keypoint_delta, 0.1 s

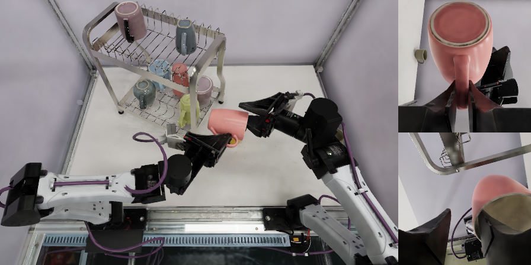R 107 499 351, -80 10 59, -8 96 -26, 39. L 60 545 294, 54 6 84, 4 -100 4, 12. Camera 848, -2 87 50, 100 2 0

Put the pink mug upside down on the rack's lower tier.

R506504498494504495496512489 L497500501499507500501482501
